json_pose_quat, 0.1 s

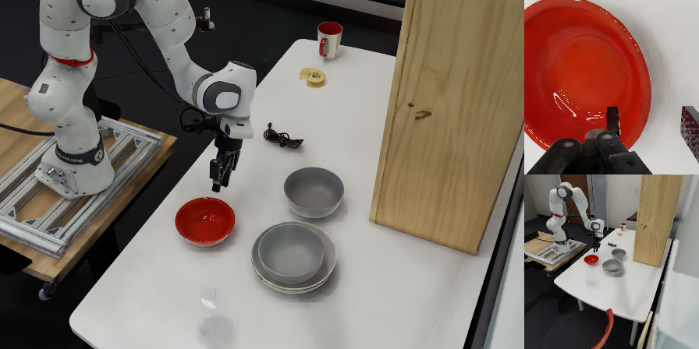R 356 126 93, 1 -42 -91, -1 91 -42, 46. Camera 1025 -983 1406, -31 64 -70, 90 44 0
{"arm": {"position": [0.356, 0.126, 0.093], "rotation": [0.003, -0.005, 0.976, -0.215], "gripper": 0.046}}

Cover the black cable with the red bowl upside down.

{"arm": {"position": [0.355, 0.112, 0.057], "rotation": [0.001, 0.001, 0.977, -0.213]}}
